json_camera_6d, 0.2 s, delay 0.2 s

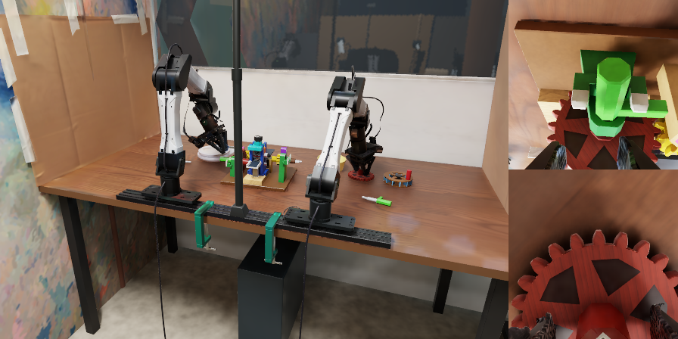R 428 3 1501, 22 86 47, 47 33 -82, 47. L -118 -77 1464, 48 86 14, 28 -30 91, 32. Camera 575, 0 -93 -36
{"right": {"position": [0.428, 0.003, 1.501], "rotation": [0.856, -0.401, 0.326, 0.466, 0.326, -0.822], "gripper": 0.047}, "left": {"position": [-0.118, -0.077, 1.464], "rotation": [-0.831, 0.401, 0.386, 0.276, -0.304, 0.912], "gripper": 0.032}}

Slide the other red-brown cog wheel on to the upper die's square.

{"right": {"position": [0.428, 0.004, 1.501], "rotation": [0.856, -0.399, 0.327, 0.466, 0.325, -0.823], "gripper": 0.048}, "left": {"position": [-0.141, -0.083, 1.477], "rotation": [-0.881, 0.301, 0.366, 0.255, -0.350, 0.901], "gripper": 0.032}}
